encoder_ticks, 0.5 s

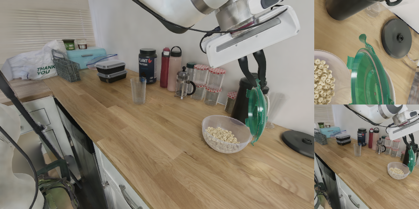R joints -20 -4 0 -111 -30 128 19, 566 -289 259, 18 -49 -85, 32 -79 52, 9. Camera 83 -343 394, 65 58 -49, 68 -74 3
1818,2007,2052,782,1709,3499,2259,9

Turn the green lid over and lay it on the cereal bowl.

1817,1877,2169,513,1304,3575,2703,0
